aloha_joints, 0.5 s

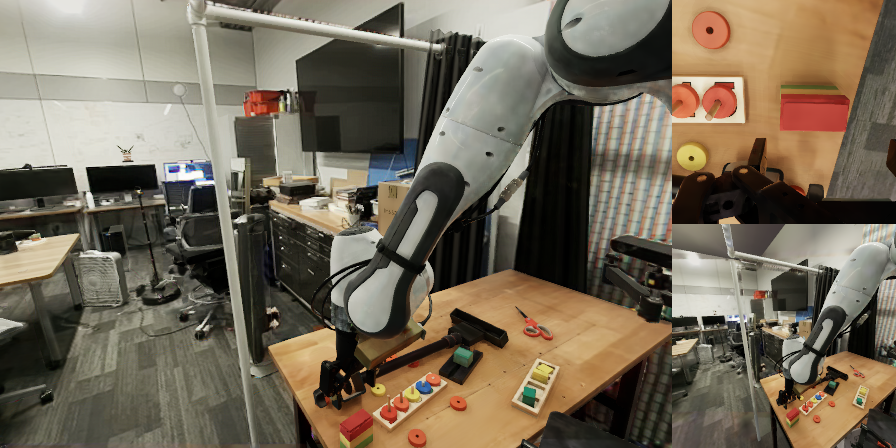R joints -5 18 11 -138 -8 157 19, 494 57 116, 0 0 -100, 12 99 0, 83. Camera 125 468 606, 69 -69 -24, -71 -70 -2
[-0.091, 0.318, 0.186, -2.406, -0.135, 2.739, 0.330, 1.00]

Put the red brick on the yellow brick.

[-0.091, 0.311, 0.186, -2.410, -0.135, 2.736, 0.330, 1.00]
